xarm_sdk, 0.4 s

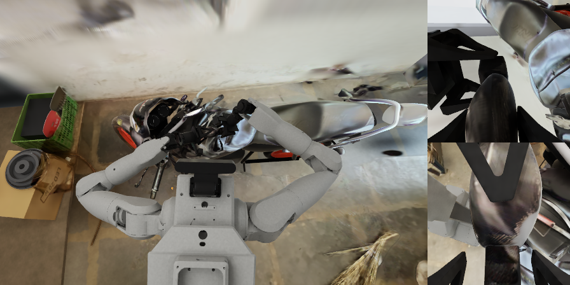R 440 -64 1248, -25 53 -81, 95 30 -10, 61. L 422 -1 1263, 37 -86 -34, -15 31 -94, 43. Camera -7 -21 2316, 34 -1 -94, 2 -100 1
right.set_servo_cartesian([439.8, -64.0, 1248.4, -173.2, -35.3, 103.6])
right.set_gripper_position(575)
left.set_servo_cartesian([422.0, -0.9, 1263.0, -110.0, -0.9, -156.5])
left.set_gripper_position(409)

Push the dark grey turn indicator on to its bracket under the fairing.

right.set_servo_cartesian([447.2, -83.0, 1282.9, -173.1, -34.8, 103.5])
right.set_gripper_position(587)
left.set_servo_cartesian([422.1, -1.8, 1265.0, -109.3, -1.0, -156.9])
left.set_gripper_position(0)
